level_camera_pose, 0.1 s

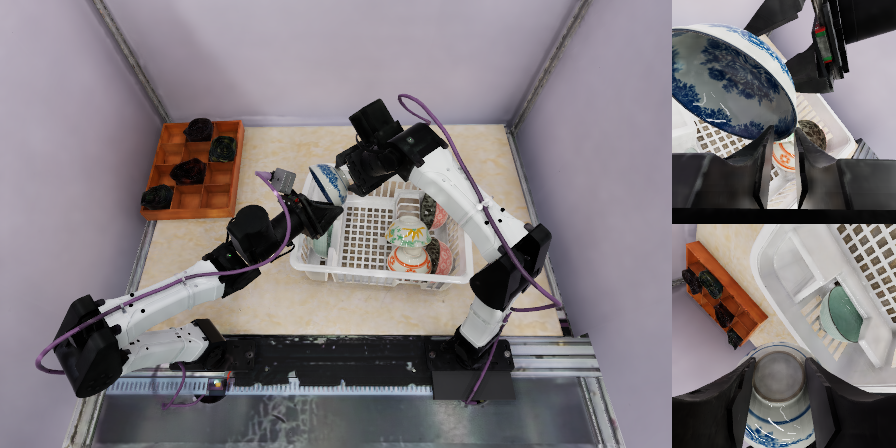R 6 667 495, -27 82 51, 49 57 -66, 48. L -23 670 413, 72 2 69, 60 -52 -61, 18. Camera 947, -2 87 48, 100 3 0
R502667374473582551549557434048 L494667353572502569560448439018

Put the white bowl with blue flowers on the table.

R502667373474582550549556434004 L495662354571497570559448438017
